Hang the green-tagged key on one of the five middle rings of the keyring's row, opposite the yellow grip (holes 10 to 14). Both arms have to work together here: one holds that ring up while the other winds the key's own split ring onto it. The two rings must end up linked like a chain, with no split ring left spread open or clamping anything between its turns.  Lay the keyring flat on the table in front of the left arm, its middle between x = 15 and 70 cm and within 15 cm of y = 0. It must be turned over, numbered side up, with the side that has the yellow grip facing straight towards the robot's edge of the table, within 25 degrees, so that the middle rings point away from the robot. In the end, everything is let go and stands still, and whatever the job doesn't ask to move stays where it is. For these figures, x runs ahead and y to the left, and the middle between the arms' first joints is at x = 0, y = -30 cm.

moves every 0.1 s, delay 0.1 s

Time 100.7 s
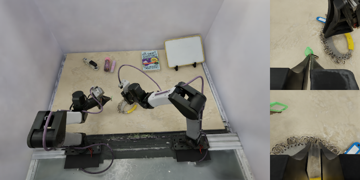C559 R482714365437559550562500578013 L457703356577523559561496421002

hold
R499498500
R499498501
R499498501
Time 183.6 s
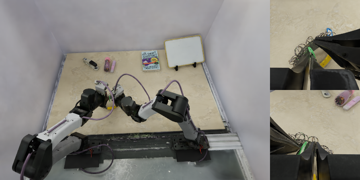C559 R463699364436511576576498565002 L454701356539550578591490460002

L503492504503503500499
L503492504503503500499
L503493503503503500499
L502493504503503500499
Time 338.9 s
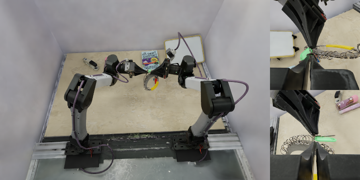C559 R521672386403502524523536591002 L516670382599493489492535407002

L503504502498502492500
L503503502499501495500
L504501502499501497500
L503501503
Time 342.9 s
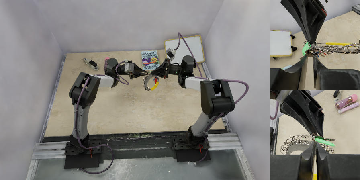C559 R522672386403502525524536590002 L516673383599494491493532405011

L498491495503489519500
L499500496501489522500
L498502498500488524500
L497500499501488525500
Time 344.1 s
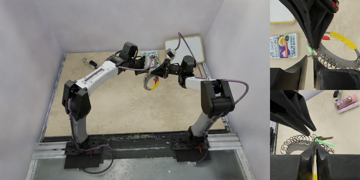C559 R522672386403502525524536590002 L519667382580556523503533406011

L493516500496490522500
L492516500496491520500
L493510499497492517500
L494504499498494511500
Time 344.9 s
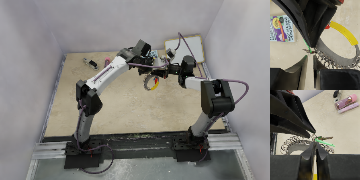C559 R522672386403502525524536590002 L517671382559576528504532405011

hold
hold
hold
hold
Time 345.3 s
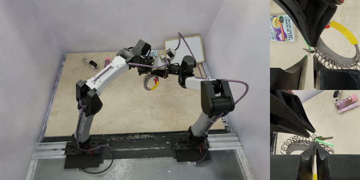C559 R522672386403502525524536590002 L517671382559576528505531405011

hold
hold
hold
L502499500
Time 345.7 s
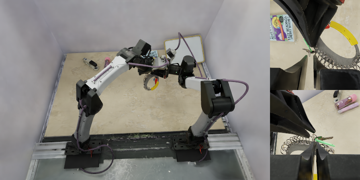C559 R522672386403502525524536590002 L517671382559576528505531405011

hold
hold
L501499499
L501498499
hold
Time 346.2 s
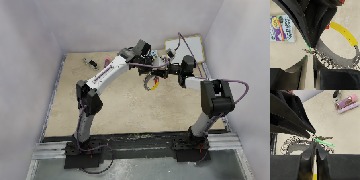C559 R522672386403502525524536590002 L517671382559576528505531405011

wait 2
L500499501
L500499502
L500500503
L500500504
L500501503500500500495
L499502503500500500495
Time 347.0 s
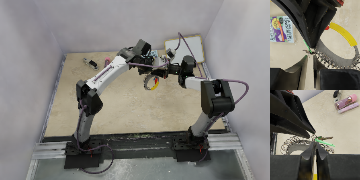C559 R522672386403502525524536590002 L518670382560575527505531405009

L499503503500500500495
L499503502
L499503502
L499503502
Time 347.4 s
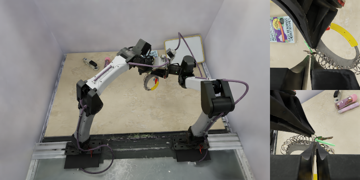C559 R522672386403502525524536590002 L518670382560575527505531405004

L499503502500500501507
L499503502
L499503502
L499503502
L499503502
L499503502
L499503501
L499503501
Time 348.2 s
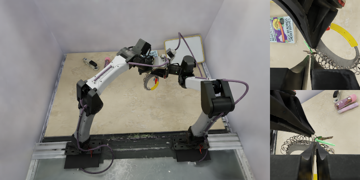C559 R522672387403502526525536590002 L518670382561575527505531405004

L499502501
L499502501
L499502500
L498502500
L498502499
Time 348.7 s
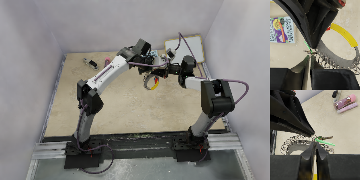C559 R522672387404502526525536590002 L518670383561575527505531405004

L498502499
L498502499
L498502499
L498502499
L498502499
L498502499
L499502499
L499502499
L499502499
L499502499
L499502499
L499502499
L499502499
L499502499
L499502499
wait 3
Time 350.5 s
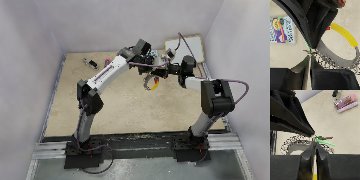C559 R522673387404503526525537589002 L518671383561575527505531405004

hold
L499499499499500498500
L499498498499501496500
L498498498499502493500
L497498499499502492500
L498498499499503490500
R500499502 L497498500499503490500
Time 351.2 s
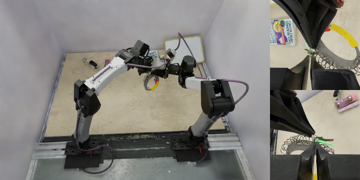C559 R522673386403503525524537590002 L518671382566571527505531405004

R500499502 L497497500499503490500
R500499502 L497497500498503490500
R500499502 L497497500498503489500
R500499502 L497497499498504489500
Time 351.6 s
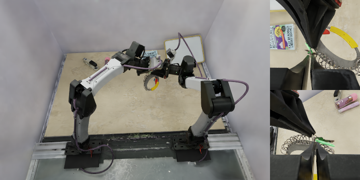C559 R522673386403503525524537590002 L518671382573564524504531405004

R500499502 L497497499498504489500
R500499502 L497497499498504489500
L497498498498503489500
L497498498498503488500
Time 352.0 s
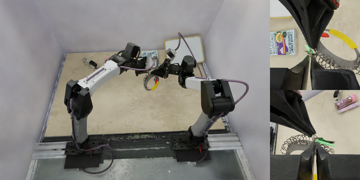C559 R522672386403502525524536590002 L518670382581555521503531405004

L496498498498503488500
L496498498497503488500
L497498497496503488500
L496497497496503488500
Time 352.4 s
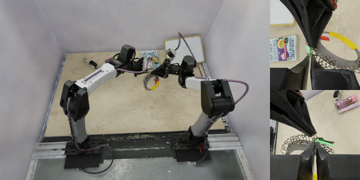C559 R522672386403502525524536590002 L518670382587545518503533406004

L497497497496503488500
L497497497496503488500
L496497497495504488500
L496496496495504488500
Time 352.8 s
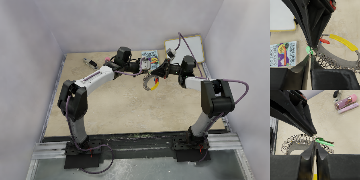C559 R522672387403502525524536590001 L518671382593534515503533406004

L496496496495504488500
L497496495495504488500
L497496495495504488500
L496496496495504488500
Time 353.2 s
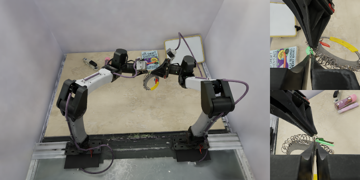C559 R522672386403502525524536590001 L517671382596524512503533406004

L497496496495505487500
L497496496495505487500
L498496496496506487500
R502501501 L500496497496506487500
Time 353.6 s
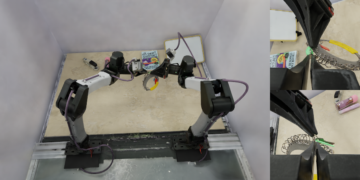C559 R521672386403502524523536590001 L516670382599513509505532405004

R502502501 L500497497497507488500
R501502501 L500496496497507488500
R501501501 L500496496497507488500
R501502501 L500496496497507489500
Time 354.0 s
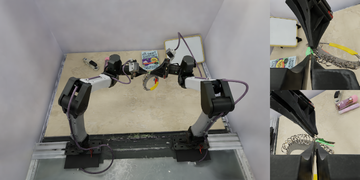C559 R521672386403502525524536590001 L516670382600502506505531405004

R501501501 L500496496497507489500
L499496495498506489500
L499496495498506490500
L499495494498506490500
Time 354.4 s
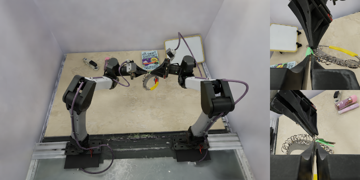C559 R522672386403502525524536590001 L517670382600491503505530405004

L499495495498507491500
L499495494499507491500
L499494494499506494500
L499493495500505496500
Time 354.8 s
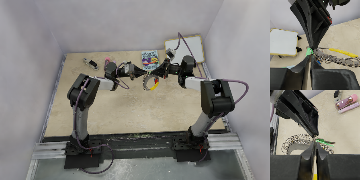C559 R522672386403502525524537590001 L517671382598483501506529404004

L499492495500505498500
L500493495500505499500
L500494496500505500500
L500494496501504500500
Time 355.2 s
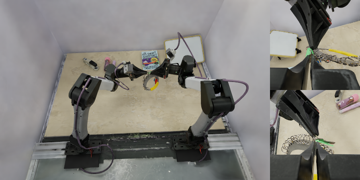C559 R521672386403502524523537590001 L516671382598481500505527404004

L500494497502504500500
R501501502 L501494497502503500500
R501501502 L501494497502502500500
R501501502 L501495497
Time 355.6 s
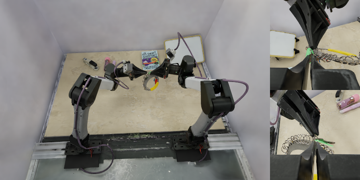C559 R521672386403502523522536591001 L516670381598482498502526404004

R501502502 L502495497
R501502502 L502495497
R501502502 L501495498
R501502502 L500495499
R501502502 L500496499
R501502502 L500496499
R501502502 L500496499
R501502501 L500496499
R501502502 L500496499
R501502501 L500496499
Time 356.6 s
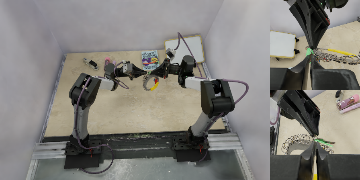C559 R521672386403502523522536591001 L516670381598482497502527404004

R501501501 L500496499
R501501501 L500496499
R501502501 L500496499
R500501501 L500497499
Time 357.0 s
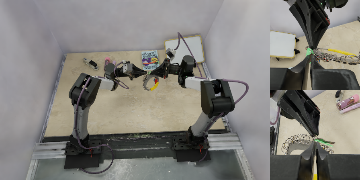C559 R521672386403502523522536591001 L516670381598482497502527404004

L500497499
L500497500
L500497499
L500497500
L501497501
L501497501501500499514
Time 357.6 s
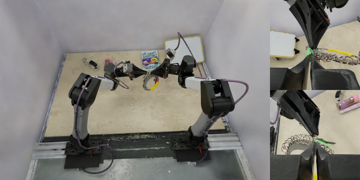C559 R521672386403502523522536591001 L516670381598482497502527404004

L501497501501500499508
L501498501501500499505
L502501498
R500501498 L503502498
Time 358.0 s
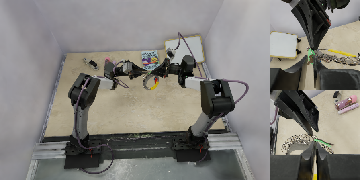C559 R522672387403502526525536590001 L515669382598481498503529404011

R500501497 L503504498
R499501497 L503504498
R499501497 L502505499
R499501497 L501505499
